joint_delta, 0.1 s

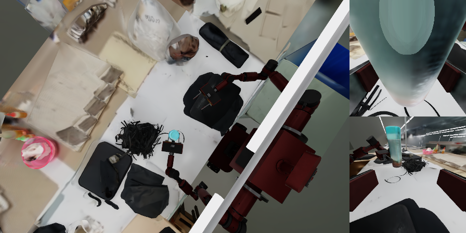R joints 140 -56 -141 -89 114 38 -57, 485 -98 235, 30 94 -18, 95 -31 0, 92. L joints -90 -80 102 -114 -71 56 55, 501 199 174, 44 -88 -17, -89 -45 1, 70. Camera 551 125 1290, 2 -4 -100, -82 -57 0

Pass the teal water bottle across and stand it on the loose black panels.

R500500500500500500500501 L543532435469479489496460
